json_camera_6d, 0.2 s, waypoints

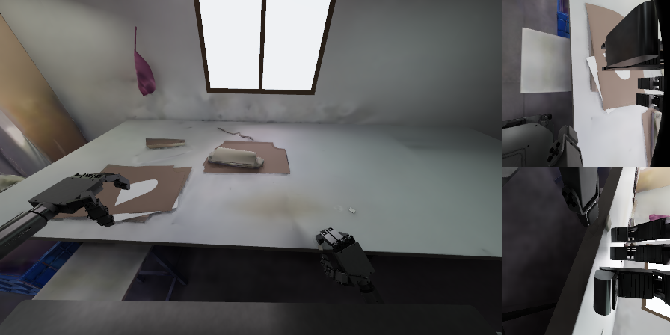R 293 329 666, -39 24 89, -14 94 -32, 32, tips -60 -70 134, -67 -110 132, -43 -128 131, -6 -90 64. L -477 131 551, 16 77 62, -40 -52 75, 123, tips -61 49 146, -93 189 127, -70 213 122, -11 105 33. Base. Camera 664, 1 -79 -61
{"right": {"position": [0.293, 0.329, 0.666], "rotation": [0.910, 0.250, 0.331, -0.142, 0.938, -0.318], "gripper": 0.032, "thumb": [-0.060, -0.070, 0.134], "index": [-0.067, -0.110, 0.132], "middle": [-0.043, -0.128, 0.131], "ring": [-0.006, -0.090, 0.064]}, "left": {"position": [-0.477, 0.131, 0.551], "rotation": [-0.903, 0.367, -0.225, -0.400, -0.523, 0.752], "gripper": 0.123, "thumb": [-0.061, 0.049, 0.146], "index": [-0.093, 0.189, 0.127], "middle": [-0.070, 0.213, 0.122], "ring": [-0.011, 0.105, 0.033]}, "base": [0.000, 0.000, 0.000]}

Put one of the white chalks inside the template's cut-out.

{"right": {"position": [0.290, 0.327, 0.666], "rotation": [0.911, 0.248, 0.329, -0.140, 0.938, -0.317], "gripper": 0.032, "thumb": [-0.060, -0.070, 0.134], "index": [-0.067, -0.110, 0.133], "middle": [-0.043, -0.128, 0.132], "ring": [-0.006, -0.090, 0.064]}, "left": {"position": [-0.477, 0.131, 0.551], "rotation": [-0.902, 0.369, -0.226, -0.402, -0.522, 0.752], "gripper": 0.124, "thumb": [-0.060, 0.050, 0.146], "index": [-0.093, 0.189, 0.127], "middle": [-0.069, 0.212, 0.123], "ring": [-0.011, 0.105, 0.033]}, "base": [0.000, 0.000, 0.000]}
